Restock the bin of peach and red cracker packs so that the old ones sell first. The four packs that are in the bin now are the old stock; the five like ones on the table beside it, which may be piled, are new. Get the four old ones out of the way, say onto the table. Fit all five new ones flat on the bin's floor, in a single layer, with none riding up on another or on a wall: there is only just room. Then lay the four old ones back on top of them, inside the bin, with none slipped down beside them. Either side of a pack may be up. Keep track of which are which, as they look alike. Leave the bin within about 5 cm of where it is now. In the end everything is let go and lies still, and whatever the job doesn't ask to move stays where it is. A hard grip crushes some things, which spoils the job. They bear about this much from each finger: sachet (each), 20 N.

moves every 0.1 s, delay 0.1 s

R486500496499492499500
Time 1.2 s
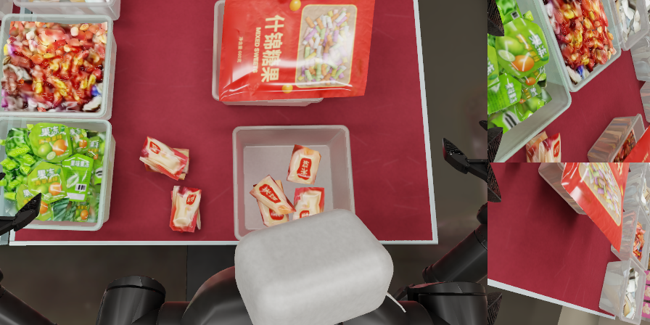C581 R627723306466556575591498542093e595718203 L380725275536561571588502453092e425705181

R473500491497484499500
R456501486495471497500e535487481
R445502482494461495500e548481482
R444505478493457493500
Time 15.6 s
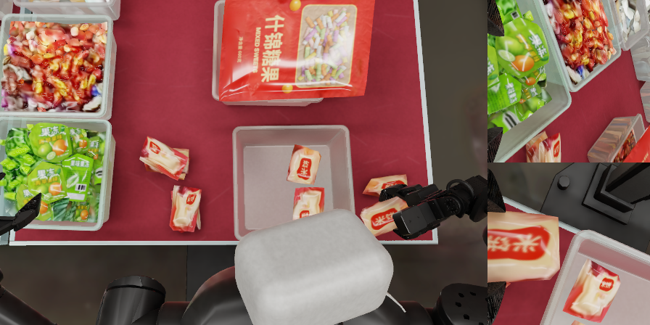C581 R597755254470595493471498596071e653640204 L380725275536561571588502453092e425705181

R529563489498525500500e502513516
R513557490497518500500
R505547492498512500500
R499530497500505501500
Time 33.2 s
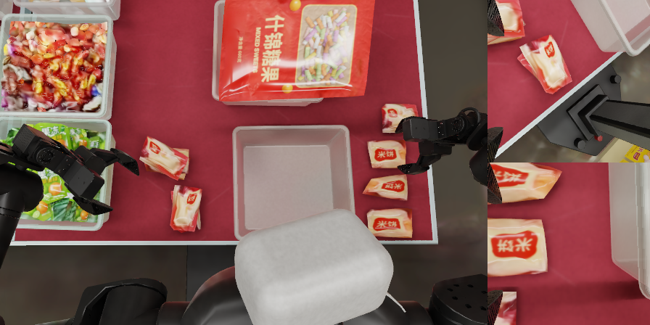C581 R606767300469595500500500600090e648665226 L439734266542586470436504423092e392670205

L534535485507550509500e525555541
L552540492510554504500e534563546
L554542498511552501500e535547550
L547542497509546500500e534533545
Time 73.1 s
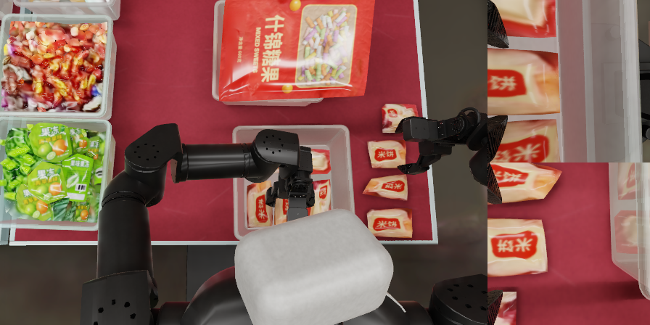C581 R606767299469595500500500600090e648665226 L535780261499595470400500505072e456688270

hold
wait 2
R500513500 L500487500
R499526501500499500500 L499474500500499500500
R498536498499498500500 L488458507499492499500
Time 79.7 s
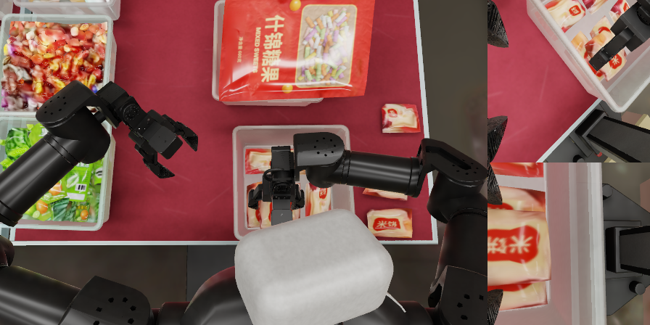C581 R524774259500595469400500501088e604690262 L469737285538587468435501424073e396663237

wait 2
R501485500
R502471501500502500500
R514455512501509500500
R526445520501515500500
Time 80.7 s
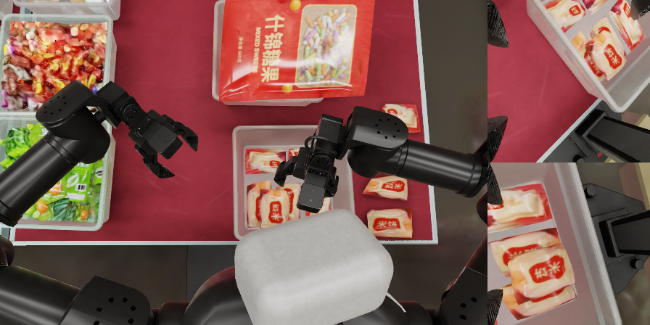C581 R543744272488595470406500535088e627675255 L469737285538587468435501424073e396663237

R560480542502526499500
R560487543501527499500
R562494543500527499500
R563498544501528500500
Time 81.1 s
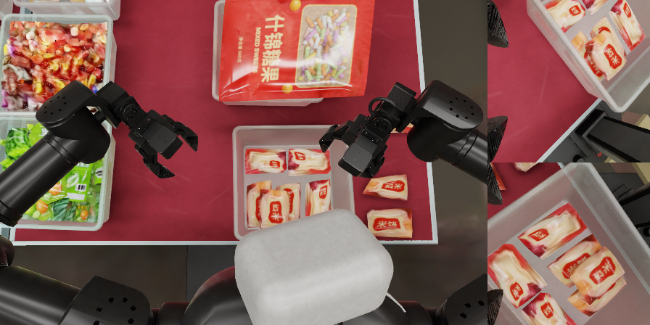C581 R563738287480595475422500563088e639665246 L469737285538587468435501424073e396663237

R563502542501528500500
R563505540500527499500
R562513540500526499500
R561520540500526500500
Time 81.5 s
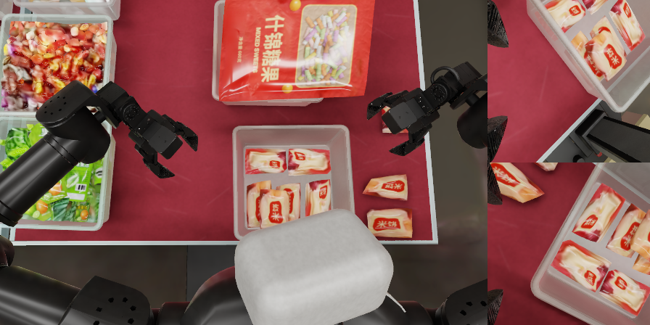C581 R588740305473595486452500588088e644662240 L469737285538587468435501424073e396663237

R557532535499525500500e494516503
R552540533500523500500e490522509
R542547526500520500500
R537550521499518500500
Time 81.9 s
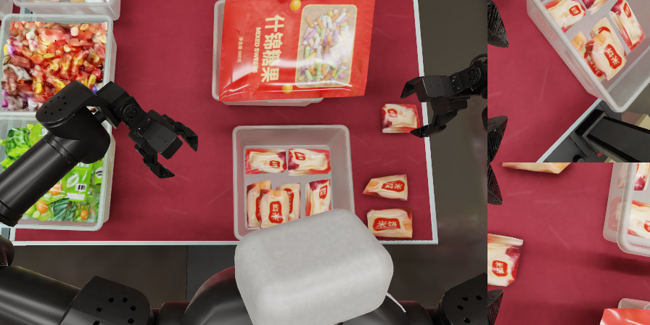C581 R612755322470595497488499599088e640668242 L469737285538587468435501424073e396663237

R524540514499512500500
R516531507499508500500
R508515504500504500500
R504506499
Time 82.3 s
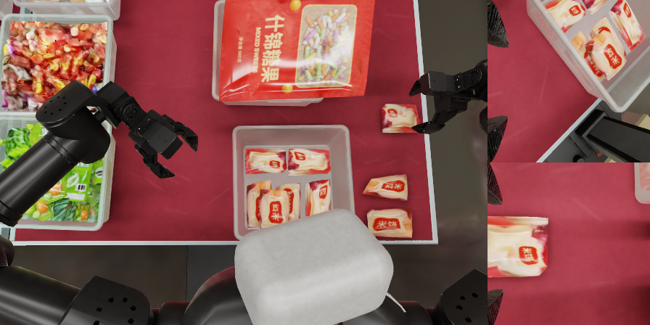C581 R618767326469595500500500600088e636673247 L469737285538587468435501424073e396663237

hold
hold
hold
hold
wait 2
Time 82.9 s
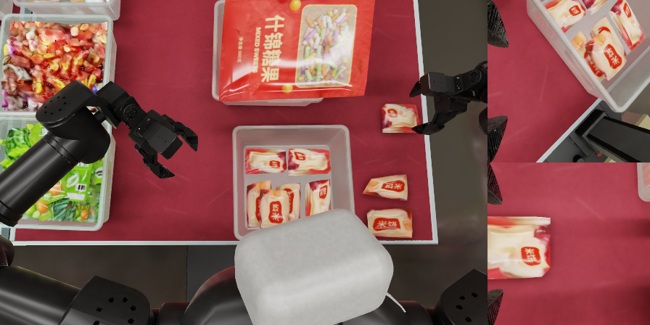C581 R618768326469595500500500600088e635674247 L469737285538587468435501424073e396663237

hold
R498512501
R495524501
R493533499
R496536498499501500500
R499527498
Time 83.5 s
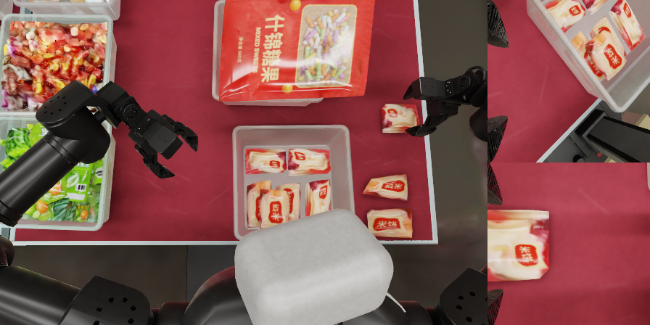C581 R617777327469595501501499600088e631678250 L469737285538587468435501424073e396663237

R500518498
R500507500500500500495
R499502500500500500495
R499499500500500500490
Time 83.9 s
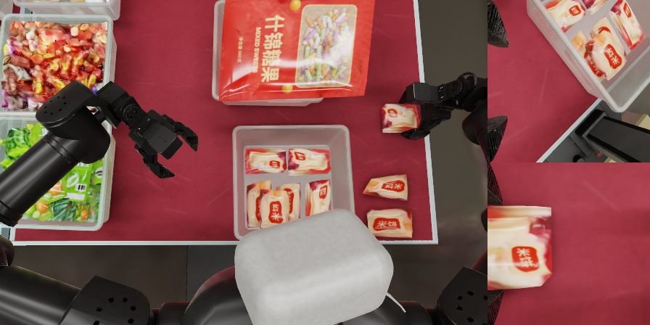C581 R617784327469595501502500600087e627681252 L469737285538587468435501424073e396663237

R500499500500500500490
R500499500500500500490
R500499500500500500490
R500499500500500500490
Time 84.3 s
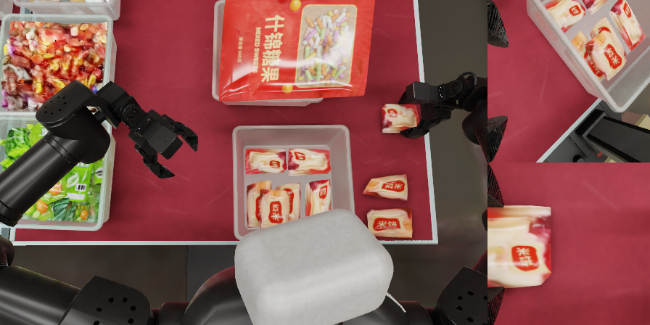C581 R617783327469595501502500600080e627681252 L469737285538587468435501424073e396663237

R500500500500500500490
R500500500500500500495
R500500500500500500495
R498485499500498500495
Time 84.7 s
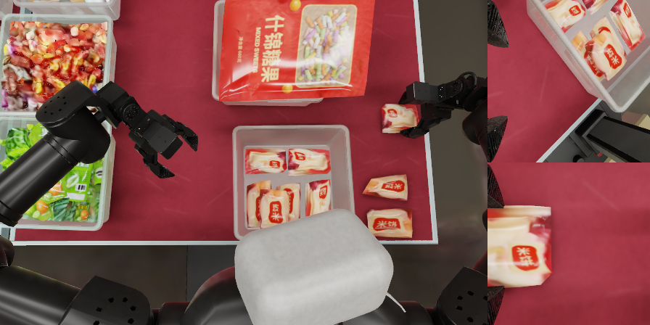C581 R617783327469595501502500600078e629679251 L469737285538587468435501424073e396663237

R497471497500496500505
R487452491501487500500
R477440484501480501500
R466440477501474501500
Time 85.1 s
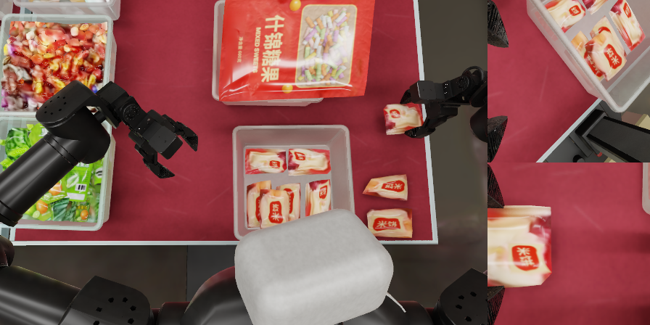C581 R614770322470595496489501599078e635675247 L469737285538587468435501424073e396663237

R460445471501471500500
R452457465501468500500
R449467461501467500500e505497492
R446480456500466500500e500505497
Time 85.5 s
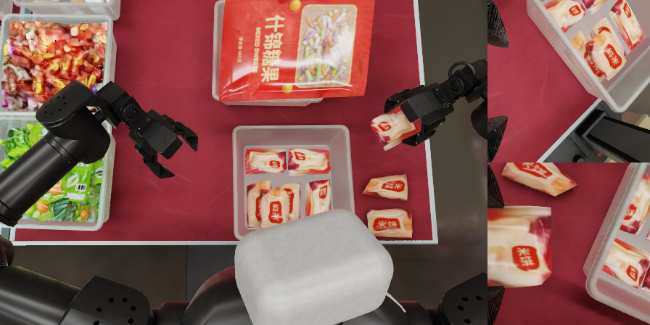C581 R597750309474595484449501586078e641667242 L469737285538587468435501424073e396663237

R443488455501466501500
R442495454500466501500
R442499453500467500500
R441501453500468501500
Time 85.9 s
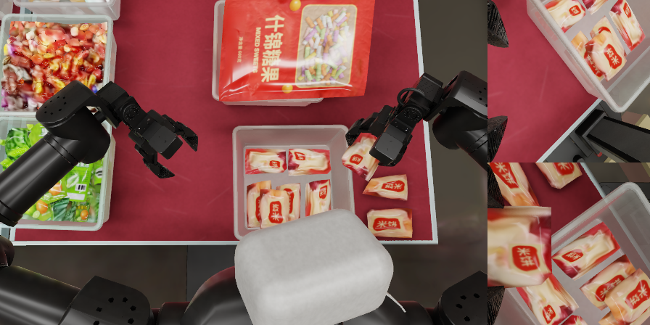C581 R572746287486595473412501547078e637671245 L469737285538587468435501424073e396663237

R441501453500469501500
R446503456500473500500
R448505458500476501500
R462505469500484501500e479505521
